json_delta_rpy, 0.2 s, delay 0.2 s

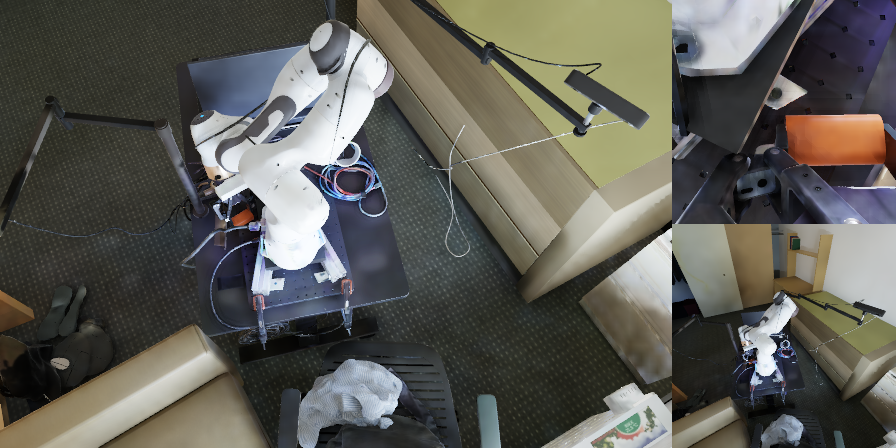R -138 141 9, 12 -44 -89, -90 -43 10, 65. Camera 0 -645 1473, 8 44 -90, 98 -19 0

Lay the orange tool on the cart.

{"arm": {"position": {"x": 1.0, "y": -0.9, "z": 0.5}, "rotation": {"roll": -0.1, "pitch": -0.5, "yaw": -0.3}, "grip": 0.28}}
